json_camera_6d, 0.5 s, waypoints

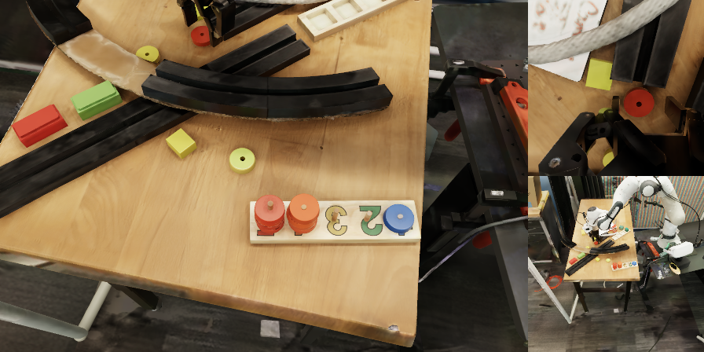R -95 -233 706, 1 43 90, 70 64 -32, 54. Camera 544, 0 -46 -89
{"arm": {"position": [-0.095, -0.233, 0.706], "rotation": [0.713, -0.636, 0.295, 0.701, 0.640, -0.316], "gripper": 0.054}}

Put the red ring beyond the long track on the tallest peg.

{"arm": {"position": [-0.100, -0.227, 0.712], "rotation": [0.701, -0.634, 0.326, 0.713, 0.626, -0.317], "gripper": 0.054}}
